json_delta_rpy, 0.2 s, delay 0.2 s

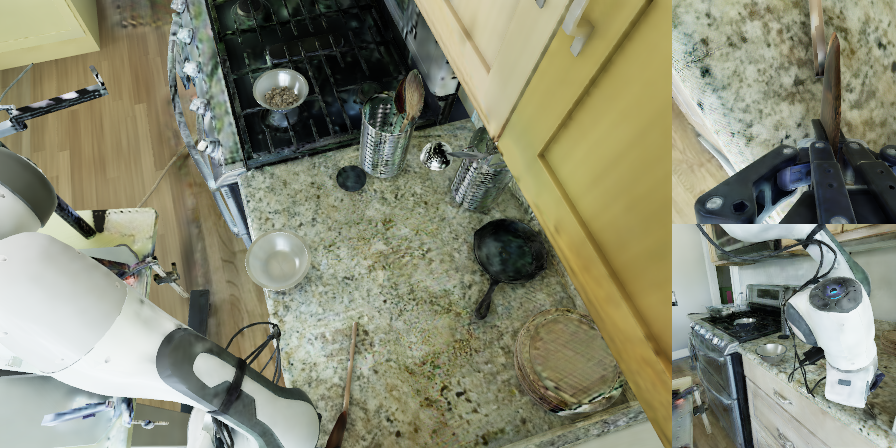R 559 -280 30, 52 15 -84, 84 -28 47, 7. Camera 561 -267 945, 4 44 -90, 100 -8 1

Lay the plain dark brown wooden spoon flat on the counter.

{"arm": {"grip": 0.00}}
